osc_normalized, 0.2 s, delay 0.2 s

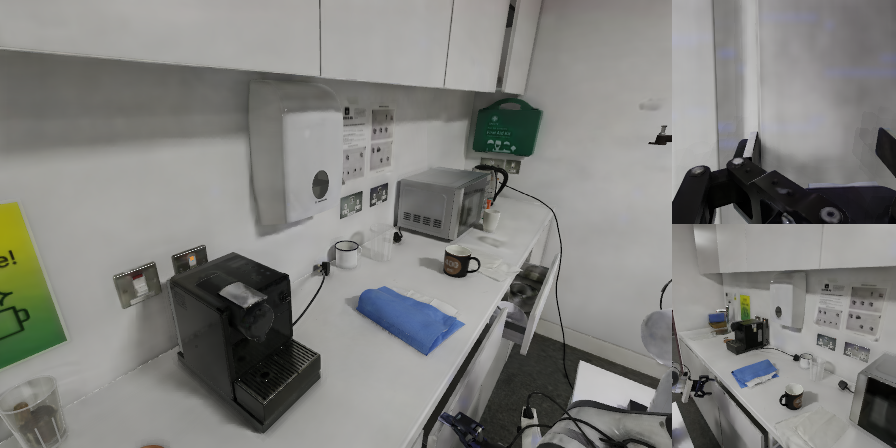R 373 225 -107, 90 -26 -35, -37 -1 -93, 88. Camera 230 783 594, 60 -72 -35, -76 -64 0

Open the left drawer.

[-0.174, -0.003, 0.030, -0.021, 0.158, -0.033, -1.00]
